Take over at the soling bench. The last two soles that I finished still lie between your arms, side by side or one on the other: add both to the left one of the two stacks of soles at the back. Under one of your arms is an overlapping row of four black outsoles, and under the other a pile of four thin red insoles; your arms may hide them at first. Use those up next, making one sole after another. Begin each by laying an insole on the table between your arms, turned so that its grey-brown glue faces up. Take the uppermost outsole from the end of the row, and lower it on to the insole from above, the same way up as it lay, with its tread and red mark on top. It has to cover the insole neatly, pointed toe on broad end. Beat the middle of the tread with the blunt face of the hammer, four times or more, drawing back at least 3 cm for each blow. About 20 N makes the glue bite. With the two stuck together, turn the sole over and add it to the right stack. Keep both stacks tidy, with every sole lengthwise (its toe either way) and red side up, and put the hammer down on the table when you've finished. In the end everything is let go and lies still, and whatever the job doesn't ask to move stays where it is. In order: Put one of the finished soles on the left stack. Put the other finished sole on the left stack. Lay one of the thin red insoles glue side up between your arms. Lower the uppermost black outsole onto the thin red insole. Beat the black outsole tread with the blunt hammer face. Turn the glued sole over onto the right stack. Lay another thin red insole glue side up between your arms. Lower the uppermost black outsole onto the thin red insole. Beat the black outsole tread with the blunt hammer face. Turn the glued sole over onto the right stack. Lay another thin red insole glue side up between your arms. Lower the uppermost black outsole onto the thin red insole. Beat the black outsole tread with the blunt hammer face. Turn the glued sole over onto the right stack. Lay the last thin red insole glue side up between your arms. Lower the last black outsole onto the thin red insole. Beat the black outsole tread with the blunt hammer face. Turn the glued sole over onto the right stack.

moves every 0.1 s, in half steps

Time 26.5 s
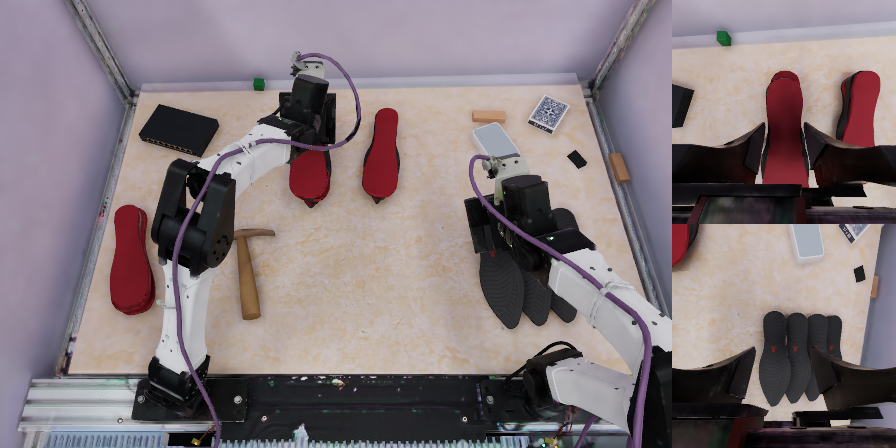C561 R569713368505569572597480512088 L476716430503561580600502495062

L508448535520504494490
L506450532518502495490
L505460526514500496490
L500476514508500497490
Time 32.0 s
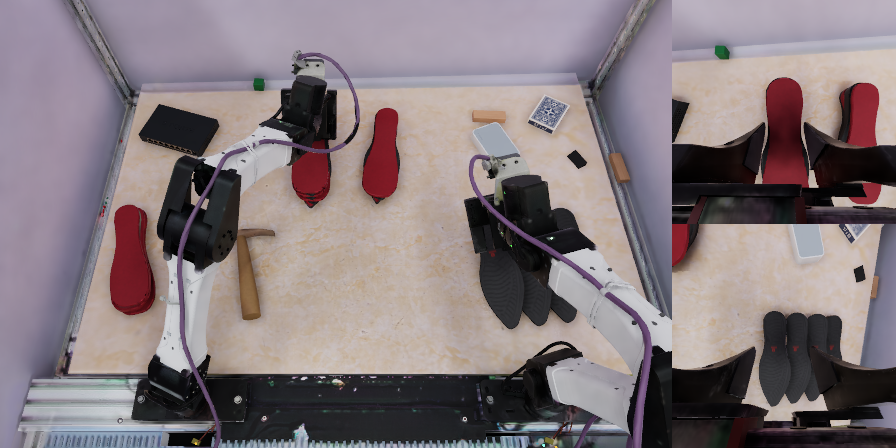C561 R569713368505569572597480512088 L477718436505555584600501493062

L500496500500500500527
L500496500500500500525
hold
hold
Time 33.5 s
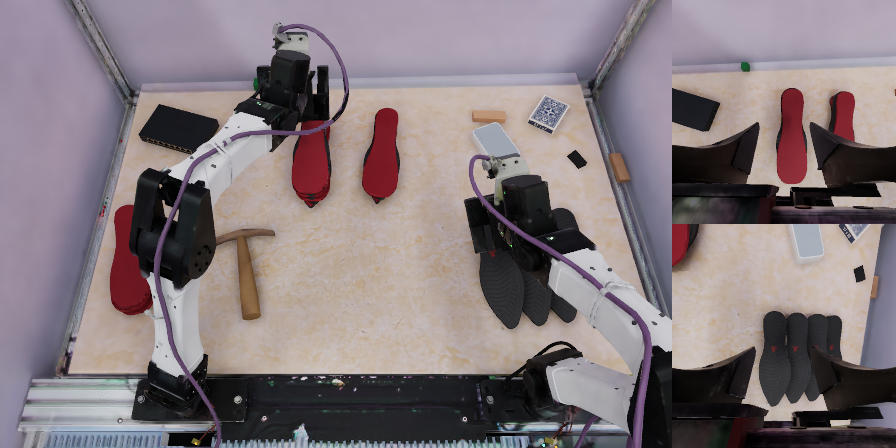C561 R569713368505569572597480512088 L469696430503552585600500496081

L360542398481488500500
L359550396483488499500
L366544401487490499500
L371534405492492498500
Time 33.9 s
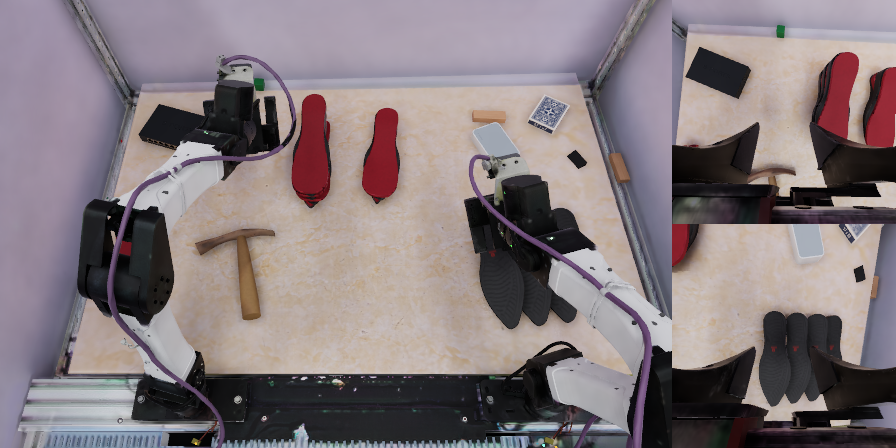C561 R569713368505569572597480512088 L444702413495560580600501506081

L373528408493494497500
L373532408493494497500
L374538405491496497500
L377542403489496498500
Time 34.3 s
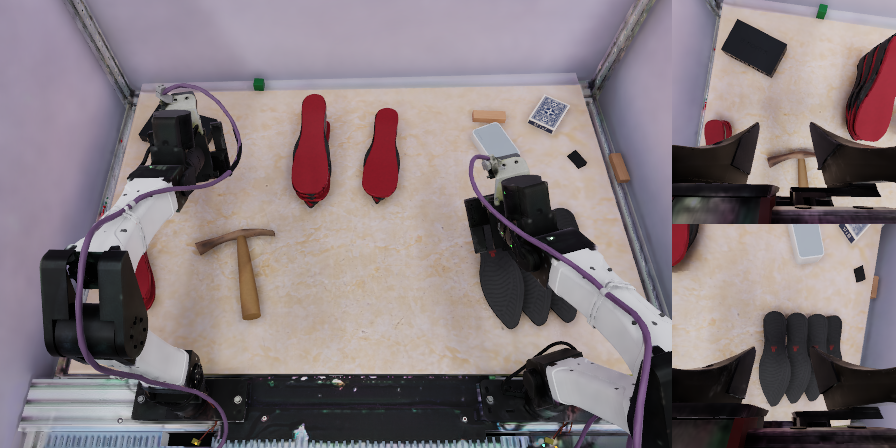C561 R569713368505569572597480512088 L420704398488562578599500515081

L379546402488498496500
L382546403488500496500
L382550400485502495500
L388554401485502495500
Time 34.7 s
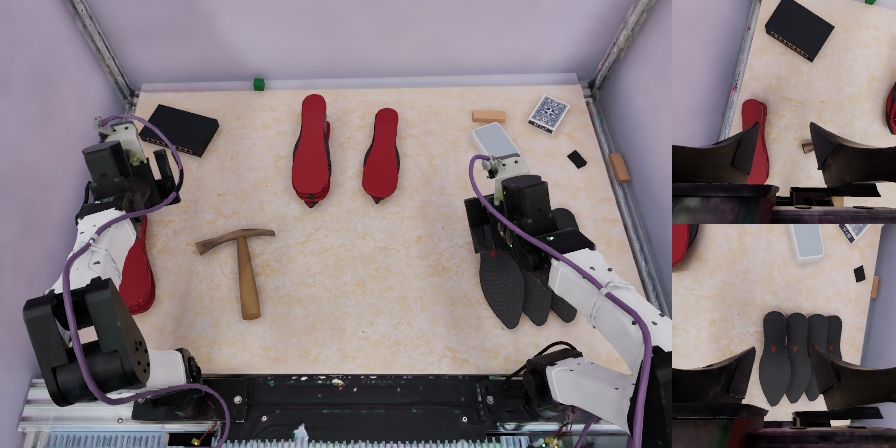C561 R569713368505569572597480512088 L396707384481563575597500524081

L394558400482504495500
L430574419483508492500
L462584439485512491500
L503586467489516490500
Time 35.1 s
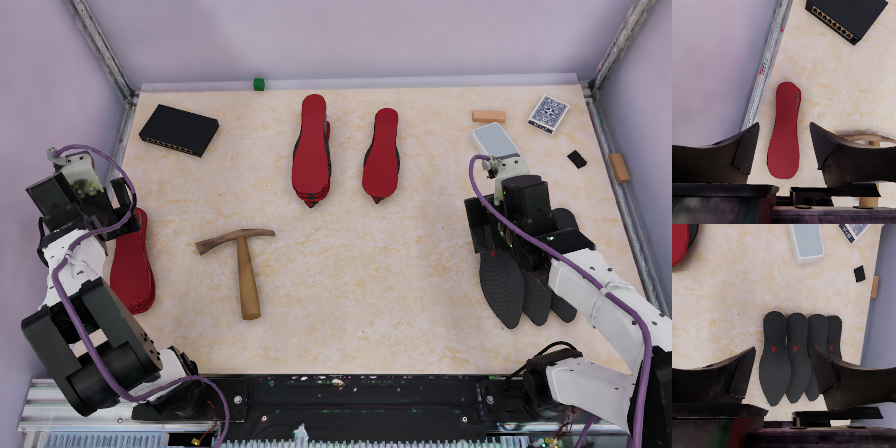C561 R569713368505569572597480512088 L380713372478567571596502528081

L517582486492514491500
L519560497495512492500
L516540499497508492500
L514528500498506494500
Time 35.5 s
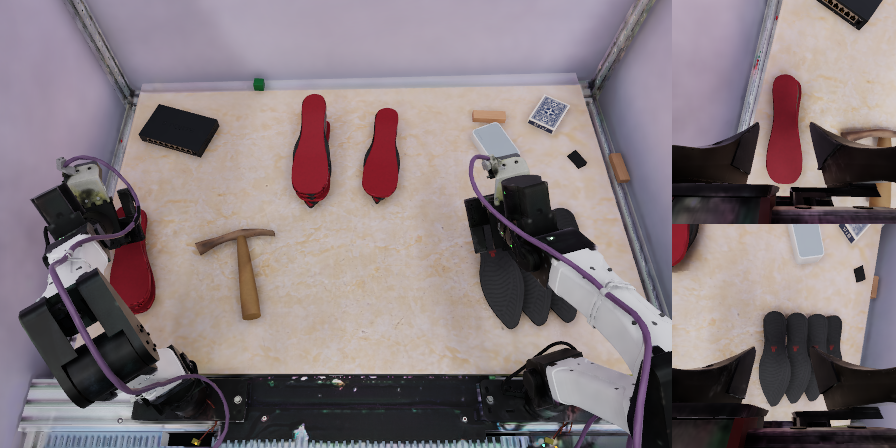C561 R569713368505569572597480512088 L380718371481568571597501524081

L515530497496506493500
L516532495495504492500
L516534492493504490500
L516532492495504492500
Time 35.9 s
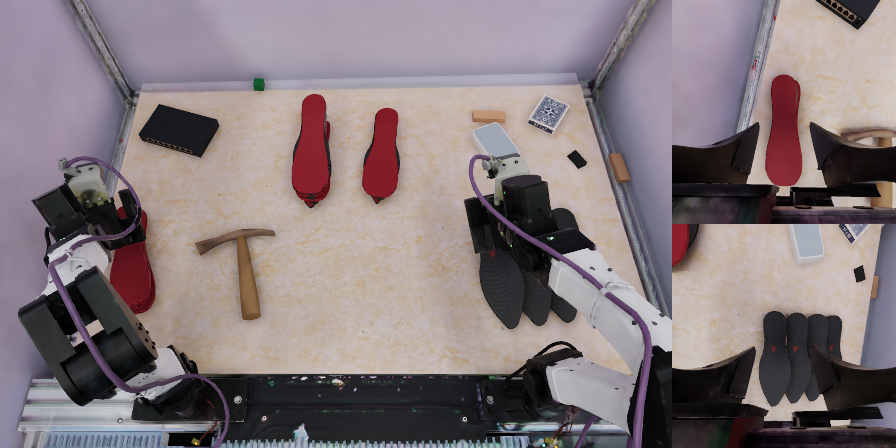C561 R569713368505569572597480512088 L381719371482568571597501524081

L513522494496502493500
L506510498
hold
hold
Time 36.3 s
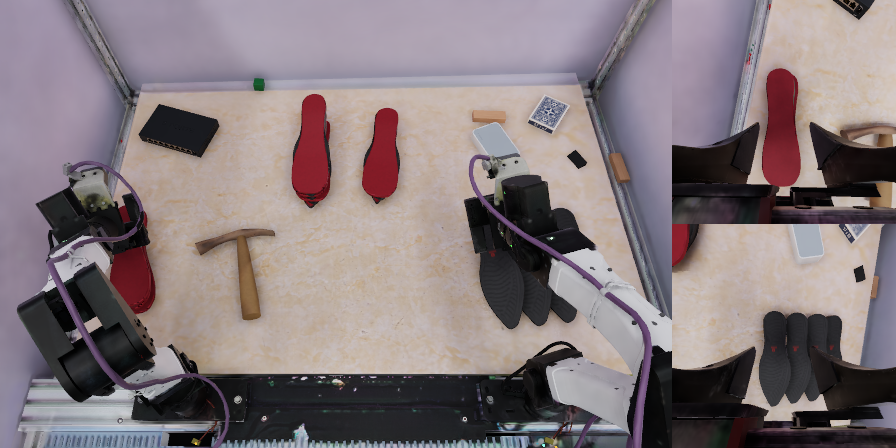C561 R569713368505569572597480512088 L382722370485570570597499522081

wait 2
L497508502
L495518503499500503500
L496518501
L494520499
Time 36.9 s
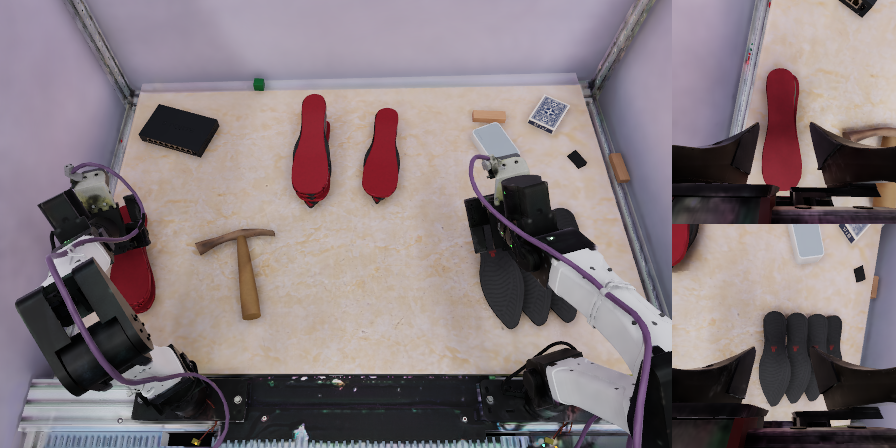C561 R569713368505569572597480512088 L382724371485570570597498522081

L494518499
L493518500
L493522500
L493514497
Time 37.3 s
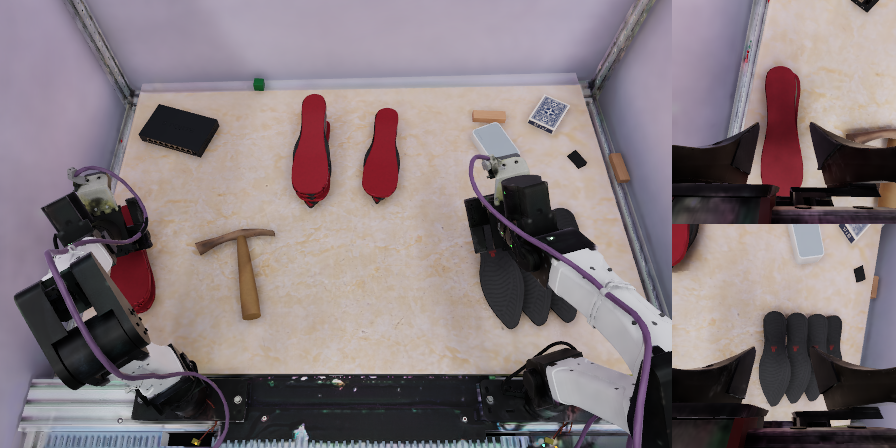C561 R569713368505569572597480512088 L382727371485570570597498522081

L492512498
L492512498499500506500
L492512498
L492512495
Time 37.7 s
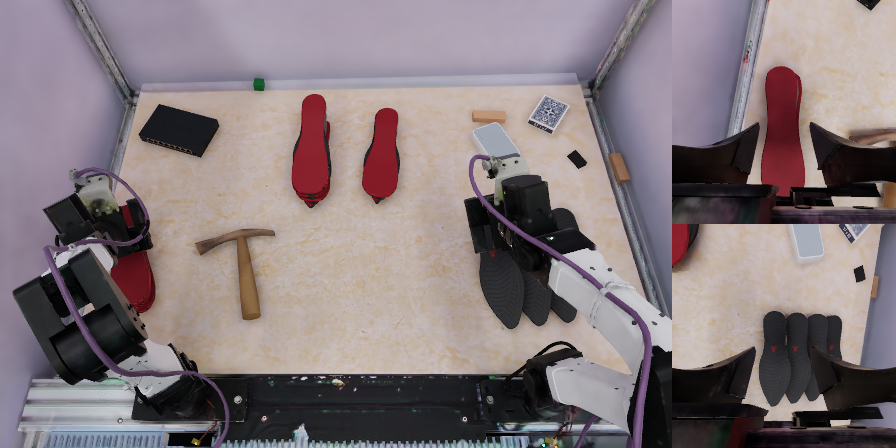C561 R569713368505569572597480512088 L381728372485570570598499522081

L494508494
L494504494
L494504494
L496504493
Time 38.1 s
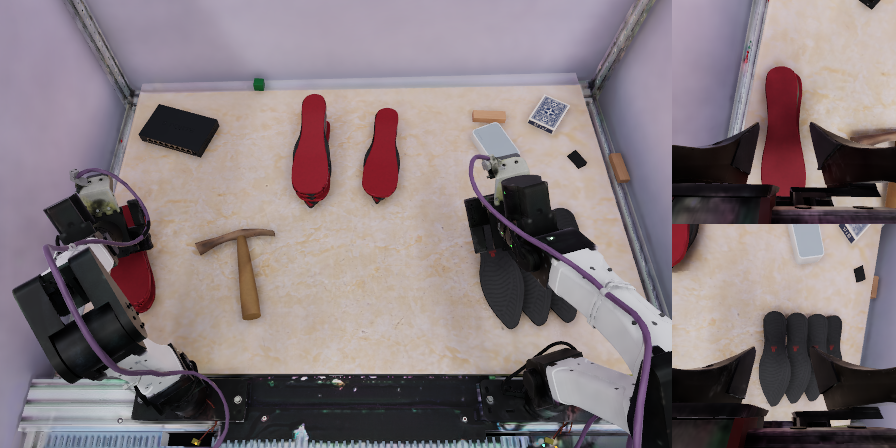C561 R569713368505569572597480512088 L381728372485569570598500522081

L496504493
L497504495
L495500496
L494500499
